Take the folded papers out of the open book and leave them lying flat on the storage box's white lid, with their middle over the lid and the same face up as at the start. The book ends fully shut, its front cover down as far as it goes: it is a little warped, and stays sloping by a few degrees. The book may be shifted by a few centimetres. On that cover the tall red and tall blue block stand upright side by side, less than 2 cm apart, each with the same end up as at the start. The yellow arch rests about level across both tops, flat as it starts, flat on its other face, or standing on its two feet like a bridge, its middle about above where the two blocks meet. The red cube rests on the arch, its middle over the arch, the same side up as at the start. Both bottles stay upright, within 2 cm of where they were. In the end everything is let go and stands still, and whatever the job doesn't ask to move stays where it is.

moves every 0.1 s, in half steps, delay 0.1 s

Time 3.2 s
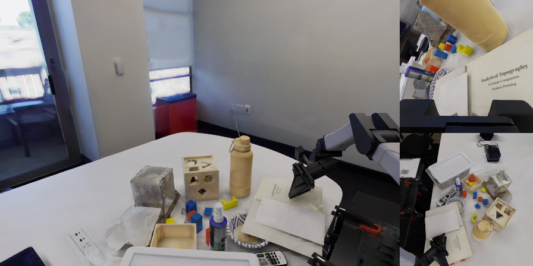C522 R582638430411545493532572561024

R497496503
R499496504
R499496504
R499496504
R499496504
R499496504
R499496504
R500498503
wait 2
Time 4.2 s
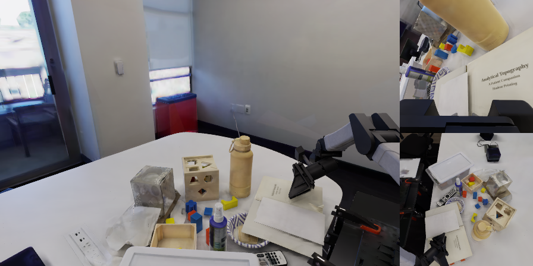C522 R581638430411545493532573561024

hold
R498508499
R498518496
R496526489
R495532481
R493528474
R491514480
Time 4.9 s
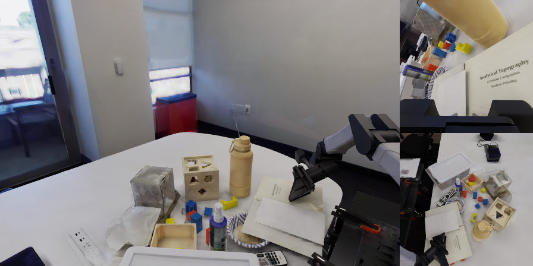C522 R581641429410544494531573561024

R491506482
R489506478
R489506478
R488506480499498494500
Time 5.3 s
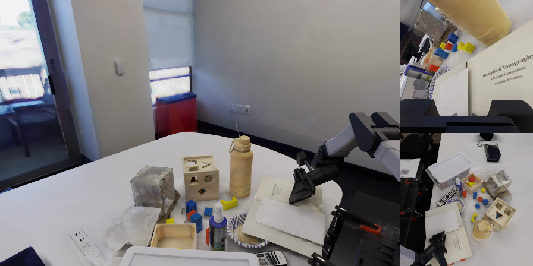C522 R581641427409542495530573561024

R490506484501496493500
R490506487499496492500
R492506488499496492500
R492506488498496493500
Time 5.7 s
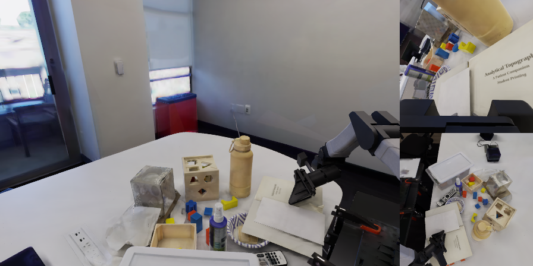C522 R580641426409541496530573561024

R493506487496496492500
R493504487496496492500
R494506488498496493500
R496506492498498493500
R501504496
R504504498
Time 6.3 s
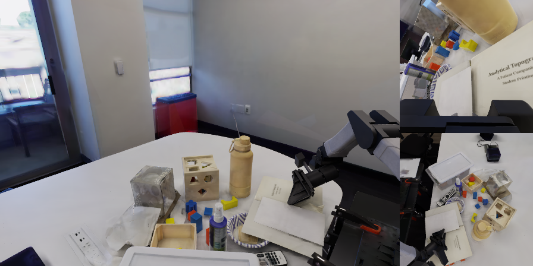C522 R579641424410543494531573561024

R504504498
R504504501
R504504501
R503504500
R504504501
R504504501
R503502500
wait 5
R503502500500500500476
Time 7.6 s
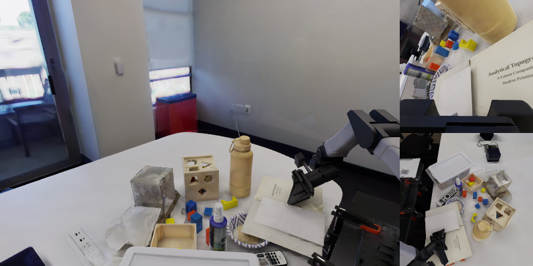C522 R579641424410543494531573561024

R503500500500500500476
R500496500500500503489
R499492502502500504493
R499492502502500504493
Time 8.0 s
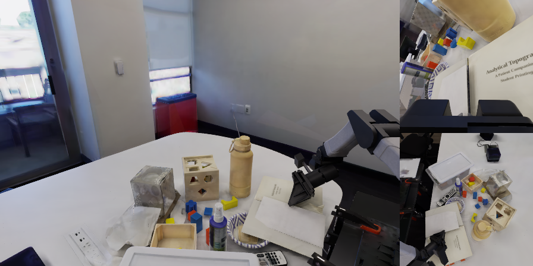C522 R579642424411546494533572561007

R499492502502500504493
R496474499
R495456496
R490428490
R487400494507500504493
R479382491509500505494
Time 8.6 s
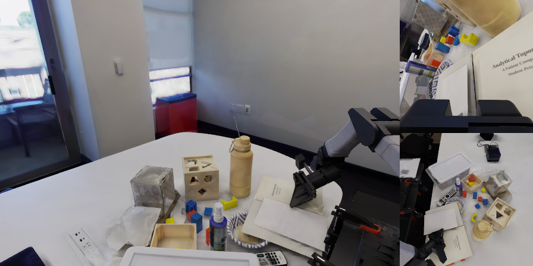C522 R579640420411545492533575558006

R472380487509500505495
R472370487506498505500
R475362490505496504500
R483344505505498509500
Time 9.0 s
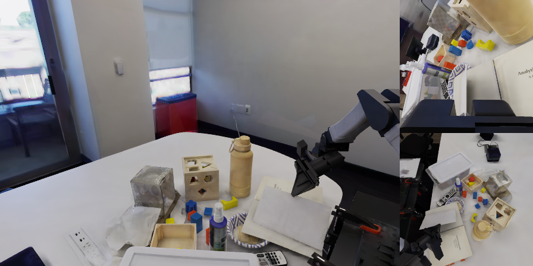C522 R577623417412546492532573561001

R488326508504502514500
R488314524508518528500
R487306535516534541500
R464320519513534547500
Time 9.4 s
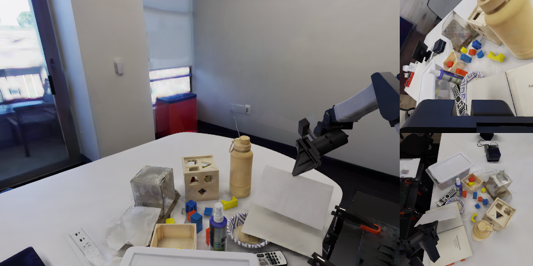C522 R575603417411544495532571562000

R449338512513530547500
R413382486509506536500
R389414459505486525500
R366438430503470515500
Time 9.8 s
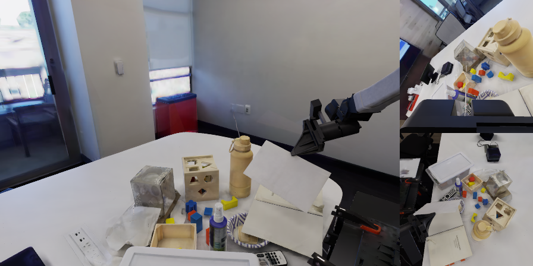C522 R569585416406532511532573560000

R366452408497464510500
R376458402496464505500
R382464407496466502500
R385470406497468500500
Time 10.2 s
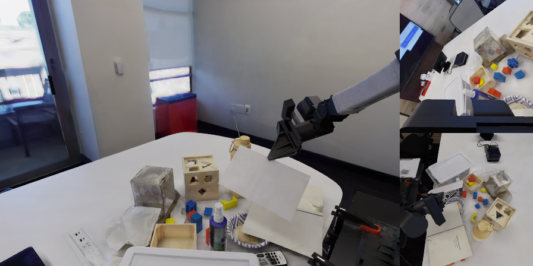C522 R547583401405531491519575563000

R384472405498470499500
R384474408498470499500
R382476411498472499500
R381480415498472499500
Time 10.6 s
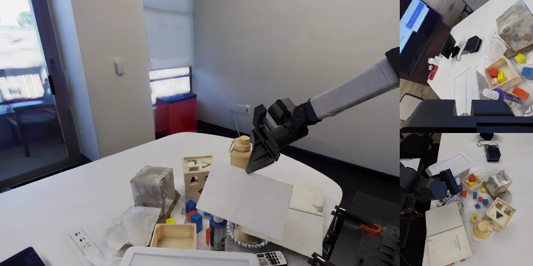C522 R528583384410535473510576564000

R377488420496474499500
R378502419494474495500
R381510415492474494500
R379510414492474494500
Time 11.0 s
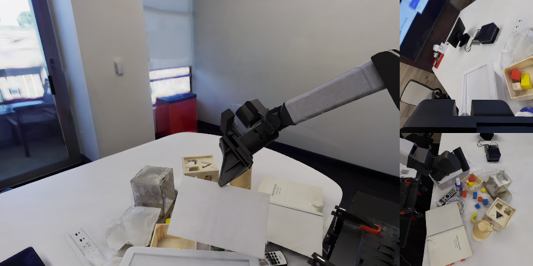C522 R509583369417538459502575566000

R383510410492474494500
R390510413491476492500
R399512415490478490500
R420522430490480490500
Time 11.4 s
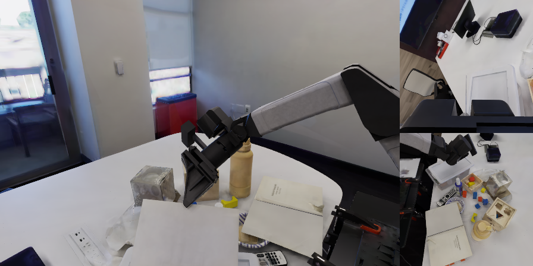C522 R489586355425540447494575566000

R439534442489484491500
R469546465489488491500
R490554481489492491500
R501542493489494494500
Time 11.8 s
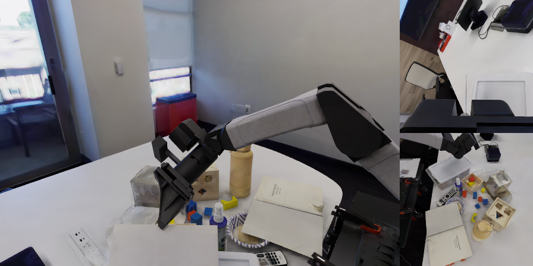C522 R478592346431542441491576564000

R501526496493494499500
R498506496495494503500
R497494497495494506500
R497494497493496505500
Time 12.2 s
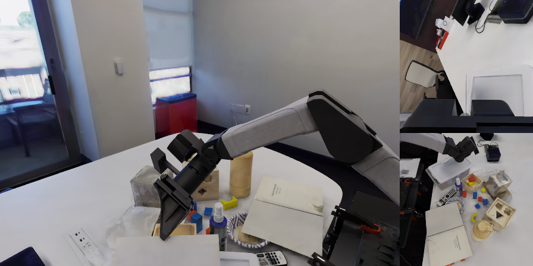C522 R479598345433544440493577563000

R497494497493496505500
R497494497493496505500
R497494497495496506500
R498494496495496503500
R500494497495496503500
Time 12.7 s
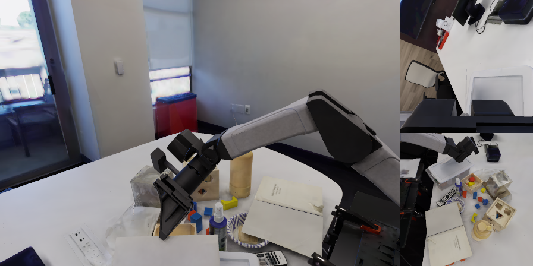C522 R479598345433543439492577563000

R500494497
R500492500
R499492502
R499494502
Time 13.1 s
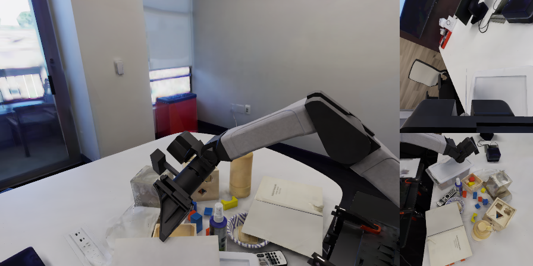C522 R479597345434541437490578561000

hold
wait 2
R500518503
R502534504
R499560520500500500514
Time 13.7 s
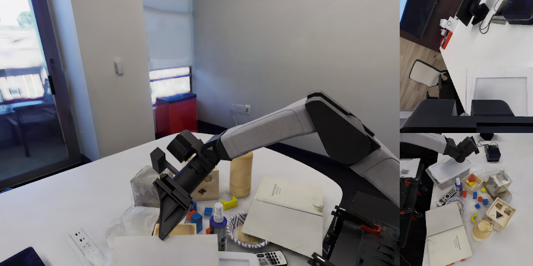C522 R478597345433540437489578561000

R499582533501500498507
R497594542501500498508
R496588546
R495566535503498503509
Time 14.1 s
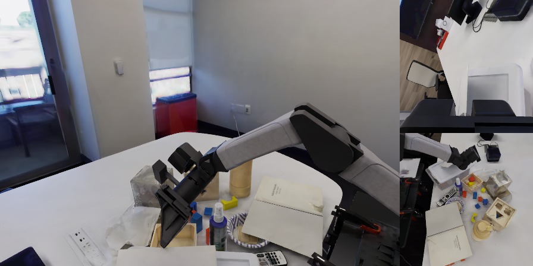C522 R478609350433541438492579560005

R495550522503496505500
R498532509502496504500
R500524503
R500514500
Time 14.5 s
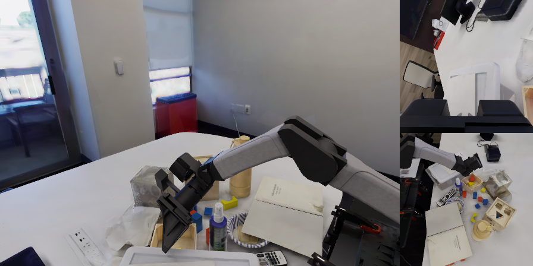C522 R477618355433540438492579561009

R500508500
R500504500
R500504500
R500504500
R500506500
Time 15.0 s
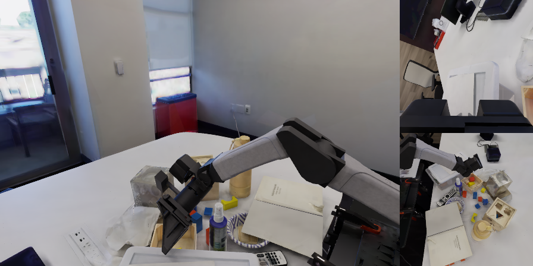C522 R477618355433540438491579560009

R503506500
R503506500
R503504500
R501504498
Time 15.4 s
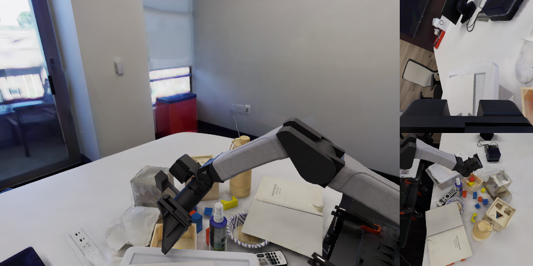C522 R477619355433540438489578561009

R501502498
R501502498
hold
hold
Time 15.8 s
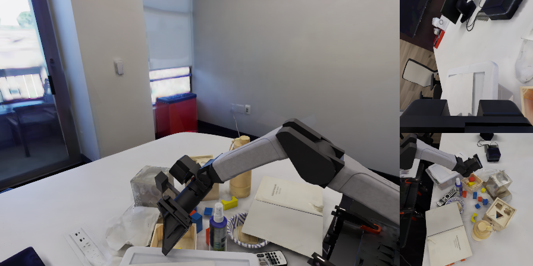C522 R477619355433540437490578561009

hold
R501498498501500498510
R501498498501500498510
R499494514500500500507
R493488531
R492468535503500500500
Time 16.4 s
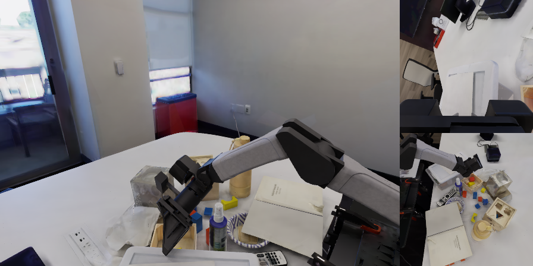C522 R477619355433540437490579561021

R499454533503502497500
R513426516505502491500
R517404504507502488500
R549408504514504486500
